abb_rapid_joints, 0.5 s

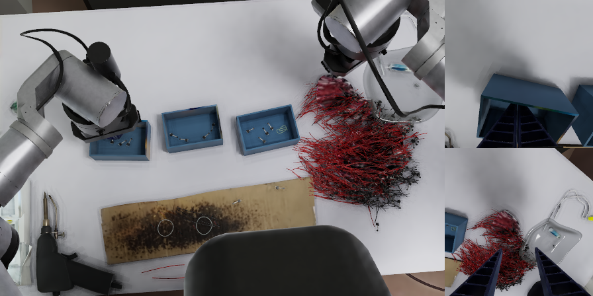R joints -68 -48 52 -76 -66 91 -80, 461 -250 139, 10 -8 -99, 50 -86 12, 50. L joints -53 44 -53 -78 63 81 38, 389 207 27, -1 0 -100, 18 -98 -1, 4. Camera 135 18 1128, 19 -2 -98, -9 -100 0
T_ROB_R: MoveAbsJ [-68.2,-48.3,52.1,-76.0,-66.1,90.8,-80.4], vmax, fine, tool0;
T_ROB_R: g_MoveTo 50.2;
T_ROB_L: MoveAbsJ [-53.1,43.7,-52.7,-78.0,62.9,81.5,38.3], vmax, fine, tool0;
T_ROB_L: g_MoveTo 4.2;

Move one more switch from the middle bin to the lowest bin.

T_ROB_L: MoveAbsJ [-53.4,44.5,-52.4,-80.2,63.4,82.7,37.1], vmax, fine, tool0;
T_ROB_L: g_MoveTo 14.3;
